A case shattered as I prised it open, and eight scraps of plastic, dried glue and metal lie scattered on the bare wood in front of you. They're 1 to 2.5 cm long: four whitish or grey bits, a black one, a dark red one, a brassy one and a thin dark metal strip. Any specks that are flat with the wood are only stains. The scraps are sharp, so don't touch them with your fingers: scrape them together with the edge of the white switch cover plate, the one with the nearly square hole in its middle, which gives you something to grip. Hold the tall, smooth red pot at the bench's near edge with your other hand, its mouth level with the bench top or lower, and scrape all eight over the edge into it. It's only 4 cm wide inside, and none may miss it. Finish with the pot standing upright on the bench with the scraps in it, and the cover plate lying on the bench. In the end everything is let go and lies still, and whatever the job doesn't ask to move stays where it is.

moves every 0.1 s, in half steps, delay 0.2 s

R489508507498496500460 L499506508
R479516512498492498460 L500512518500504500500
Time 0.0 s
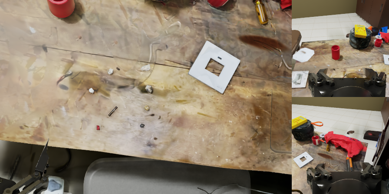C581 R633653255479560577596499527088e640597108 L472651252523559577596498473089e470603106

R464528523496486496470 L501522532500508500500e441508533
R451538530494484495489e572510552 L500530542498508502500e426508544
R451534530494484497500e575506557 L500530540498508502500
R450536526494482497500 L502528544498510500500
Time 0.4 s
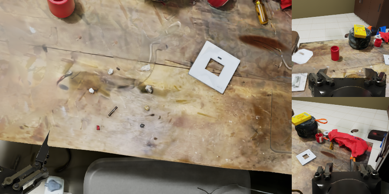C581 R627658259474562574594497535048e647599114 L472655258525560576595498470089e464605111

R449540530494482495500 L500532550498510500500
R447542533492480495500 L499536554500510502500e430506564
R464526523496486498500e555502561 L501526536500506500500e442490543
R468526523496488496500e555496565 L501528532498508502500
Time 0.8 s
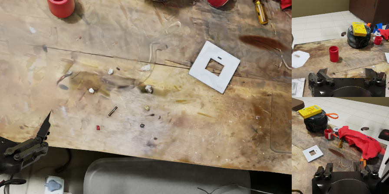C581 R616666265467566567588497547048e660602126 L472661267530560574593499463089e452608121

R456538524492484495500 L502532542498510502500
R447540533494480495500 L499534554498510502500
R466528523496488498500 L499524536500506500500e460496549
R466530521494488497500e536500571 L499524536500506500500e459490551
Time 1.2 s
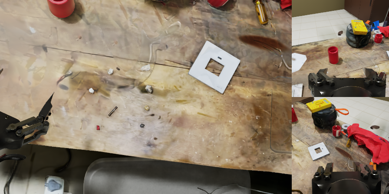C581 R608672271462569561583496556048e669604141 L473666275534561571591499458089e442608131

R453536528494484495500e538502592 L500534542498510502500
R451540534495480493500 L497536554498510502500
R466528521496488498500 L499524538498506502500
R468526525496488496500 L499524536500506502500
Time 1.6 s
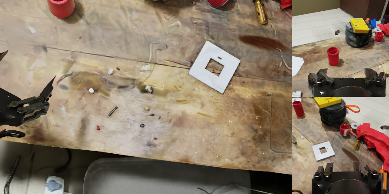C581 R599679275457573554576497565048e674607156 L473672284538562569588499453089e436609142

R456536526494484495500e505518583 L500530544500510502500e477502560
R447538535494482495500e500522594 L497536554498510502500e476504572
R472528526496488496500 L497524536498506502500
R466528525496488498500 L499524536500506500500
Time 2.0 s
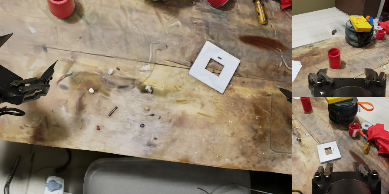C581 R592684280455575548570497571048e674612168 L473676291541563567586500448089e432610152

R456538526494484495500 L500530544500510500500
R447540533494482495500e479524584 L495534554498510502500
R466526525496488498500e490506565 L497522540
R472522522496490498500 L499518534500504500500
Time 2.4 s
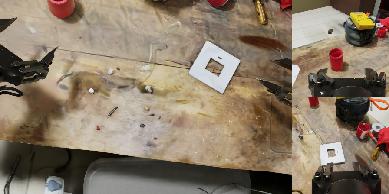C581 R582692286452579539560497580048e671617182 L473683300545564563582499442089e431613163

R468524519494488497500 L502520528500506500500
R468522521496490498500 L500518528
R478520518498492498500 L500514524500504500500
R481518510496492498500e493496538 L502512518
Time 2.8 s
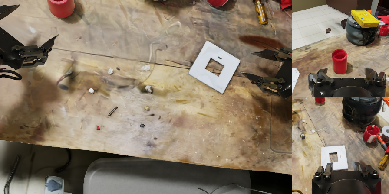C581 R576696290451580533554498584048e668618193 L473686306546564561580500440089e432616171

R483512511498494498500e497492536 L499510516
R487508511 L501508512500502500500
R490508505498498500500 L501506510
R488508505498496500500 L499506508
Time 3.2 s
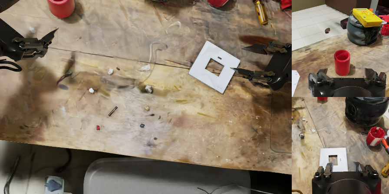C581 R574699292451581530551499586048e666619199 L473688308548564561579500438089e433618175

R489506507 L501506508500502500500
R490506505498496500500e500490524 L501506508
R490506503e504486526 L499504508
R499502508 L500504504
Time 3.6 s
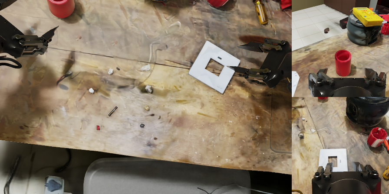C581 R571700292450582528549500587048e665619202 L473689310548564560578500437089e434618177

hold
hold
hold
hold
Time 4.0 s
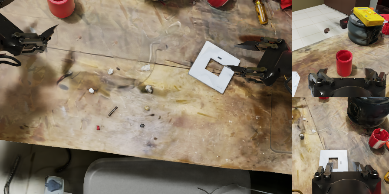C581 R571701293450582527548500588048e665618205 L473689311548564560578500437089e434619178

R498508502 L507508509
R494518501 L513516517
R490526503 L524528526
R486528505 L525534530
R490524505500502500500 L524532528
R490518505e497498514 L516524525
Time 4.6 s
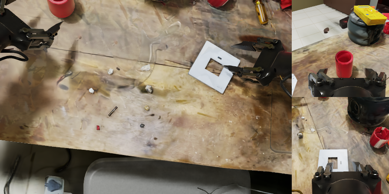C581 R570705294450582527548500588048e663619206 L477694315549564560578500437089e437622182

R490514501e501492516 L512520521
R496512502 L511516517
R500508504 L507514513
R496508502 L505510510
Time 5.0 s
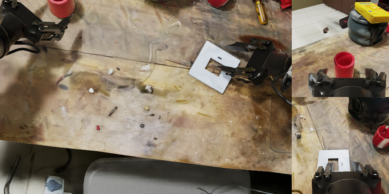C581 R568708295450582528549500587048e662619208 L480699319549564560578499437089e441625187

R492506501 L505508508
R494506501e501492514 L505508508
R496504504e503490516 L505508508
R498504502 L505508508
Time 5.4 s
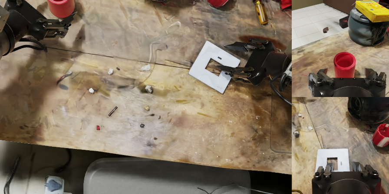C581 R567709295450582528549501587048e662619209 L481700321549564560578500437089e442626189

R500504502 L503506506
R498502500500500500460 L502504504500500502460
R498500500500500500460 L498502502500500502460
R496500500500500500463 L500500502500500500460
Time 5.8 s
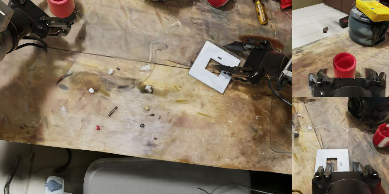C581 R567710295450582528549500587043e662618210 L482701322548564560578500437084e443627190

R496500500500500500472 L500500500500500500460
R496500500500500500472 L500500500500500500460
R498500500500500500472 L500500500500500500460
L500500500500500500460
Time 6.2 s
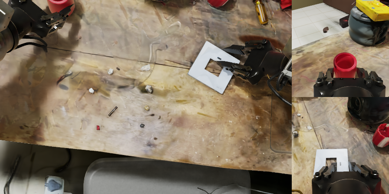C581 R567710295450582528549500587029e662618210 L482702322548564560578500437054e443627190

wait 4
R500488500 L500486500
R500474500 L500472500
R488464505 L499464484
R479462510 L499466468
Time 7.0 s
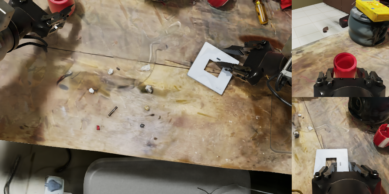C581 R567709295450582528549500587029e662618210 L482700322548564559578500437054e443626189

R455476514502496500490e485496533 L501482444
R438488517502494502490e472500544 L504492432
R440498515 L504500428
R442500515500496500490 L506498428
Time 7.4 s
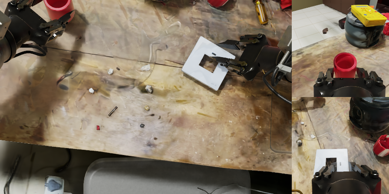C581 R559703297449582527547500588029e659618215 L483695313548564560578500437054e439623181

R436500516 L504496428
R432498520500494500490 L505498424
R461502513e477492538 L502500450
R463500515e476488540 L504498450
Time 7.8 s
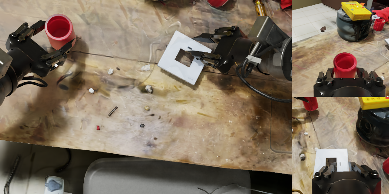C581 R547703299449582526545500589029e652620221 L483695300548564560578500437054e436620170

R452502518500498498490 L503494442
R430498518500494500490 L503500422
R459500512 L502500450e502486458
R467504515 L502498450e504486458
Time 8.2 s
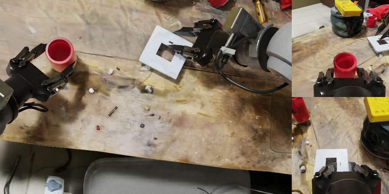C581 R534703302448582524542500591029e644620229 L484695287548564560578500437054e434616159

R452504516500498498490e460490539 L503494442
R428498516500494500490e448486548 L505500422
R460498517 L502500450
R477504512 L502498452
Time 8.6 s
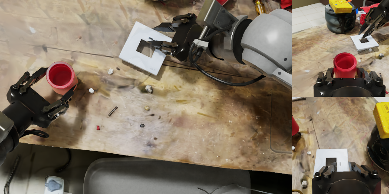C581 R524703305448582523540500592029e636620235 L485695276548564560578500437054e434611150

R475508508500498500490 L503496442
R461506509e469482529 L505500422
R479504508e483476529 L503500448
R497512508 L502500452
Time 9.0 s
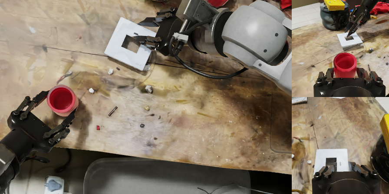C581 R517704306447582522539501592029e630619239 L486695264548564560578500437054e433605141

R500522502 L501496442
R496528500 L505500422
R496520498e493490511 L502500450e513478463
R500514498e497484516 L502500452e515480463
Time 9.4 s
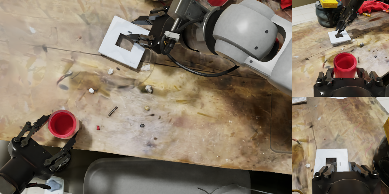C581 R516707307447582522539500592029e628616242 L486695253548564560578500437054e434598134

R502510504 L503496442
R502512502 L505500422
R500508500 L502500450
R497504494500496500490 L502504452
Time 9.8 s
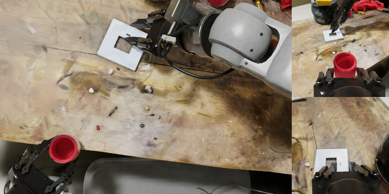C581 R516710307447582522539500592029e627615244 L487695241548564560578500437054e437593126

R495504490500494500490e499480516 L503504442
R497504492e498478518 L505508448
R492504479502490498490 L508528473
R481504464502484498490 L513546489
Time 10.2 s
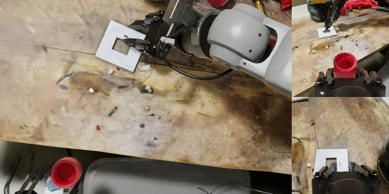C581 R515710306446582521537500593029e626614245 L488696232548564560578500437054e439589121

R476504450500486498490 L517566491
R480504450500490498490 L518570500
R482504450500492500490e502494504 L518572504
R491504469e501488508 L510544503
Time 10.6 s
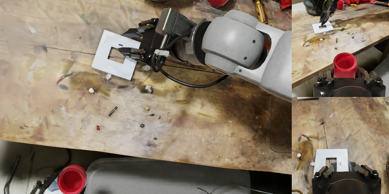C581 R511710299446582518529498596030e626612247 L491708230548564559578500437054e442595121

R495504467500496500490 L510546503
R491504461500496498490 L516558505
R488504449498494500490 L520572504
R491504439498504500490 L517566508
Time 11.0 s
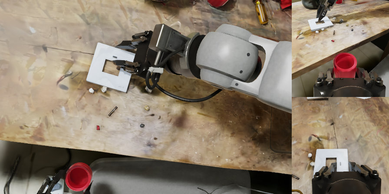C581 R508710292445582517526497597030e626612246 L494719230548564559578500437054e446604124

R494502431500514500490 L515560509
R495504445498508500490e511504493 L509534507
R496504455498508502490e506498501 L509512517e516522505
R507504466500516498490 L509502531
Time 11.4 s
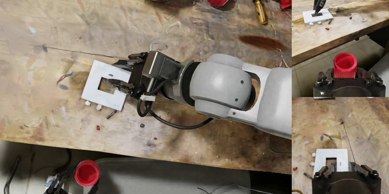C581 R506710281445582519530498595030e628616243 L497730231548564559578500437054e450613127

R504504454498520500490 L512496541
R503502462498518500490 L511494539
R506502476498512500490e502496502 L512494525
R506502478498514502490e499490508 L508494521
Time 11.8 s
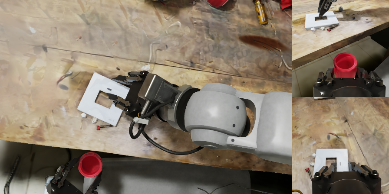C581 R507710276449582527542497591030e629618241 L499730237548565559578500437054e452616128

R510502483500516500490 L507496515
R504502480498512500490 L507496513
R501502484498512500490 L505498507
R505502488500514500490e493494507 L502498504
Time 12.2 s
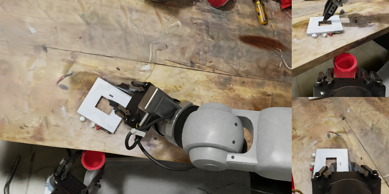C581 R508710273451582531550497586030e629618240 L500729239548564560578500437054e452618130

R502502480498512502490e491490513
R503504484498506500490
R503502488500508500490
R503502488500512500490
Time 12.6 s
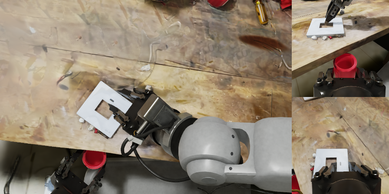C581 R508710271454582535558498581030e628619240 L501729240548564560578500437054e453618130

R499502488498508500490e492498505
R497502492e493490511
R500502496
hold
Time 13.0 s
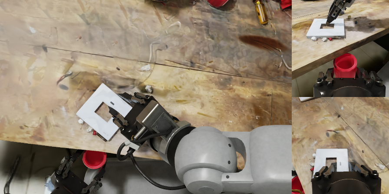C581 R508710269456582537562498578030e627620239 L501729240548564560578500437054e453618130

R502504498
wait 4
R498502496
R495502492
R489502485 L498500500
R484502479e481496510 L498500500
R482502474e479496512 L496500502
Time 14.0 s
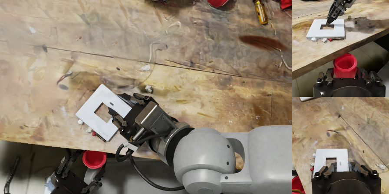C581 R508710269457582538563497578030e626619240 L501729240548564560578500437054e453618130

R484502475 L494502501
R486502477 L492502501
R486502477 L490502499
R490502481 L490500499
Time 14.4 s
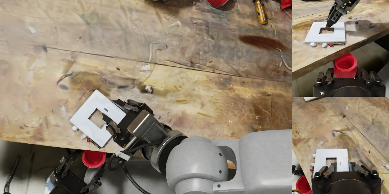C581 R505710265457582538563497578030e623620241 L500729240548564560578500437054e452618130

R489502483 L488500501
R491502483e487496507 L484502501
R489502483e485496509 L480502500
R491502485 L474502502
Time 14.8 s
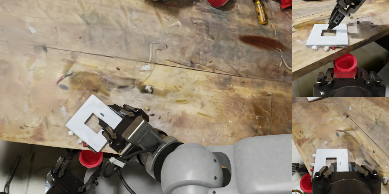C581 R503710263456582538563497578030e621620241 L498729240548564560578500437054e452618131

R491502485500498498490 L470500503
R493502485 L468502503
R491502485 L472502504
R493502485 L474502504
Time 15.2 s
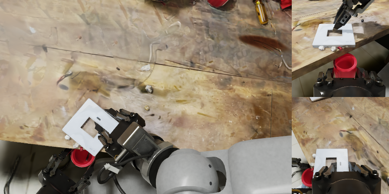C581 R501710261457582538562497578030e619620242 L493729241548564560578500437054e450617132

R491502485 L474500504
R491502483 L470500503
R490502481 L468502503
R489502483 L468502503
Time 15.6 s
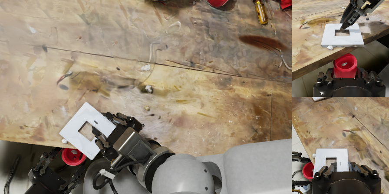C581 R500710259457582538562496578030e618621241 L489729242548564560578500437054e449617133

R489502483 L468502503
R491502485 L476500502
R491502485 L482500502
R493502487 L490500501
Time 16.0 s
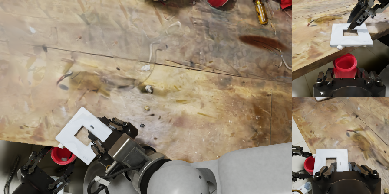C581 R498710257457582538562496578030e616622240 L483729242548564560578500437054e447616134

R495502490 L494502499
R499488494
R499472494
R507462511
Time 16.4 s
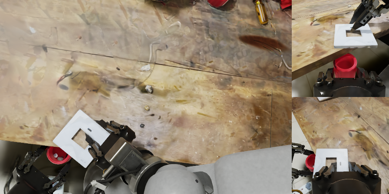C581 R497710255457582537562497578030e615622240 L482729242548564560578500437054e446616134

R515458531502498502490
R532474549502494500490 L504500500
R539486558502490500490 L508500499
R545492564502492500490 L512500499
